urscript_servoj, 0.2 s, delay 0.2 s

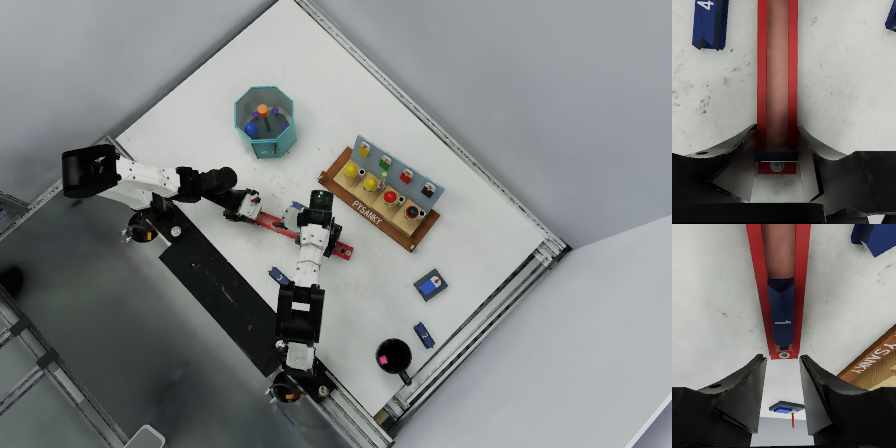R joints 38 109 77 -56 0 -73, 290 -119 51, 2 3 -100, 93 37 3, 34. L joints -35 74 16 14 23 20, 193 100 19, 31 -70 -64, -91 -41 1, 40. Camera 116 -321 1487, 15 16 -98, 72 -70 0
servoj([0.6593, 1.9069, 1.3385, -0.9849, -0.0086, -1.2788]) # right
rq_move(159) # right
servoj([-0.6187, 1.2940, 0.2842, 0.2459, 0.4022, 0.3425]) # left
rq_move(141) # left

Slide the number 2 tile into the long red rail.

servoj([0.4503, 1.8127, 1.2642, -1.0618, 0.0074, -1.4012]) # right
rq_move(158) # right
rq_move(255) # left
